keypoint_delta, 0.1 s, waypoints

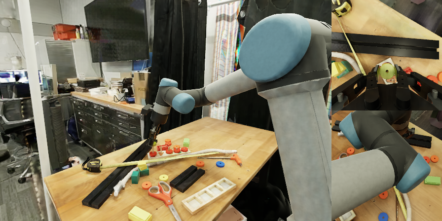R -71 350 767, -29 95 6, 21 0 98, 33. Camera 437, 0 25 97, 100 2 0

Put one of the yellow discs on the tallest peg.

R500507500507500531494500466
